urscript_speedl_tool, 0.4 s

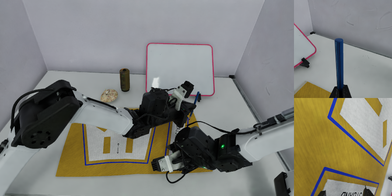R 110 571 378, -41 72 56, -30 -69 66, 40. L 180 457 497, 85 13 50, 51 -3 -86, 6. Camera 620, 2 65 76, 100 -4 0

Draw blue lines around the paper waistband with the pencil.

speedl(in_tool([-0.003, 0.046, -0.007, 0.10, 0.41, 0.25]), a=5) # right
rq_move(148) # right
speedl(in_tool([-0.031, -0.063, -0.115, 0.20, -0.39, -0.23]), a=5) # left
rq_move(255) # left
